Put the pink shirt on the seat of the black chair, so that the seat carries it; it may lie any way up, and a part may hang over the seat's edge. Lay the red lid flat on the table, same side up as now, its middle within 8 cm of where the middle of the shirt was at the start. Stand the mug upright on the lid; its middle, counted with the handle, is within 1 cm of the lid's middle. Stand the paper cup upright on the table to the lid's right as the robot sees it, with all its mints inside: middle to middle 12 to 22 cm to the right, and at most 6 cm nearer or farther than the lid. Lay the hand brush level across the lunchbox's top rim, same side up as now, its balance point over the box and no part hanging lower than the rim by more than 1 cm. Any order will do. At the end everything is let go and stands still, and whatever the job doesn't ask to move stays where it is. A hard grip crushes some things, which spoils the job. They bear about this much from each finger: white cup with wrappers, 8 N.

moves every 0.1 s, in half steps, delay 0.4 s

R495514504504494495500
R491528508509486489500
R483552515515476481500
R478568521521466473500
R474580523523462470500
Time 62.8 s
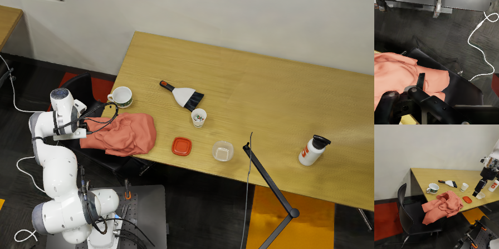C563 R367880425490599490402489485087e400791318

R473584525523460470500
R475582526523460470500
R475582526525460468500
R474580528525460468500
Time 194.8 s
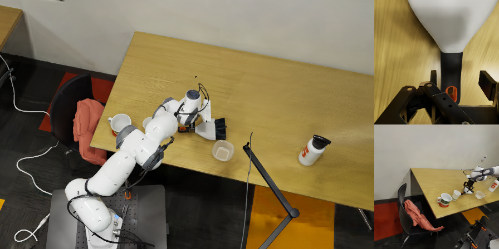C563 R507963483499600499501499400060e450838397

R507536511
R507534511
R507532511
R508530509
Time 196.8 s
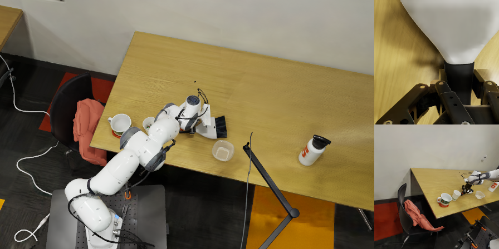C563 R508976485499600500503500400037e452848399

R496506495
R496506495
R496506495
R496506495
R496504495
R496506495
R496506495
R496504495
R496504495
R496504495
R496506495
R496480495
R498454493
R499422494
R504390495
R509352495
R511330493
R506336492
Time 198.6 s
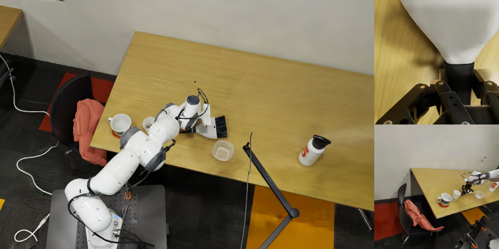C563 R508976484500600500504500400037e452847399

R500354490
R489400489502502507490
R483438489502502507490
R477464490502500507490
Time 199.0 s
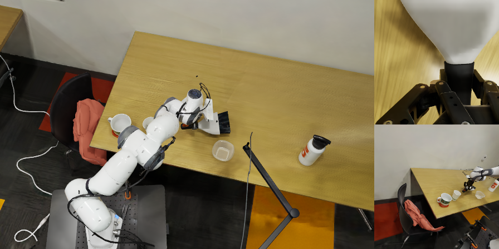C563 R512961485502600499503499400037e451841398

R475474490502500507490
R476474492502500507490
R478472493502502507490
R480472490502500507490
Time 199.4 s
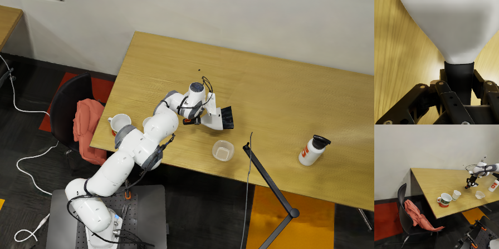C563 R515949485502600498503498400037e449835396

R486476489
R490484490
R493494492
R497502498
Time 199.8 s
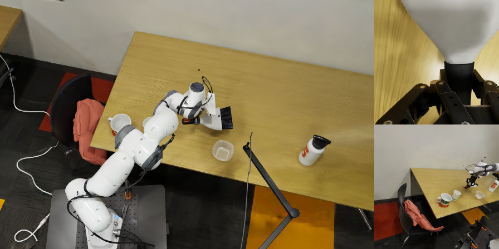C563 R513949485501600499503499400037e449834395

R499506502
R502506504
R504504505
R505504506
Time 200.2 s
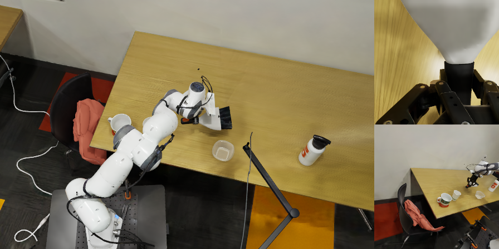C563 R511945484499600499503500400037e449831393

R505502506
R505502506
R505502506
R505502506
R505502506
R521500483501510498490
R536498460501518496490
R552496437501528496490
R560494420501534496490
R549490421499532494490
R543486419499534494490
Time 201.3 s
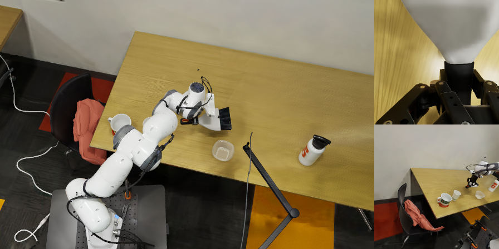C563 R512945483498600499502499400037e449830393

R538484418499534494490
R531484425499532494490
R533486419499532494490
R534488417498534493490
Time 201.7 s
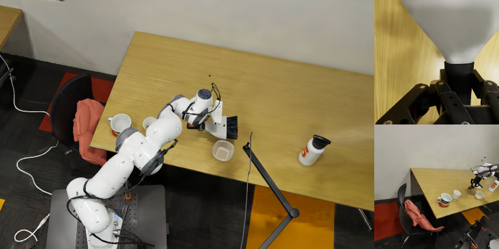C563 R521945473499600500490500401037e451830389

R530490422496532495490
R522506436498526496490
R513518454498520496490
R506528466501516496490
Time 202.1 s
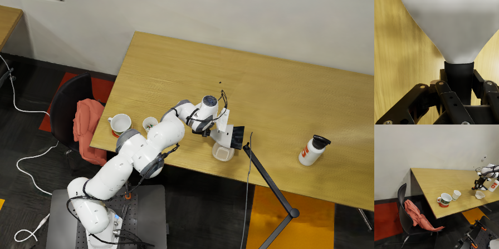C563 R528944463500600500476500403037e452827386

R501524476501512496490
R499526484500510497490
R499524489500508497490
R501526493500508497490
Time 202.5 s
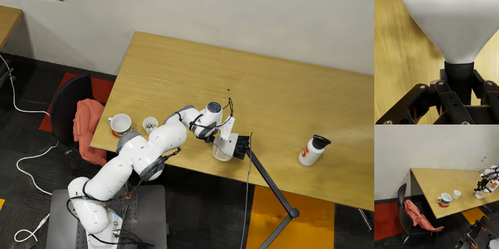C563 R533946455501600499466499406037e453826383

R501526496501508496490
R501528496501506496490
R502528494500506497490
R502524494498506496490
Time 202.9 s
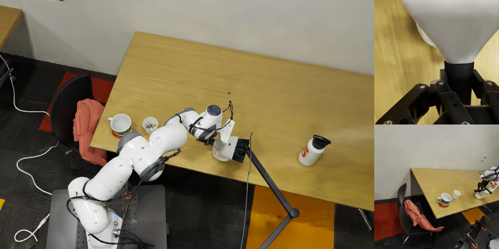C563 R533948453501600499464499407037e454826383

R504518495498506496490
R505510496499506494490
R507506498499506494490
R505506496499506494490
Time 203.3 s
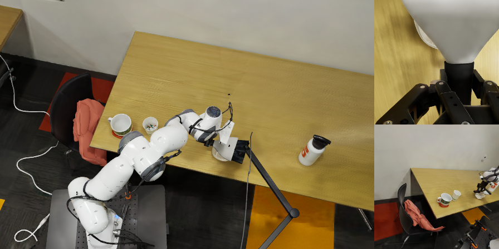C563 R532952453501600499464500407037e454827383

R505506496498506496490
R504506495
R500504497
hold
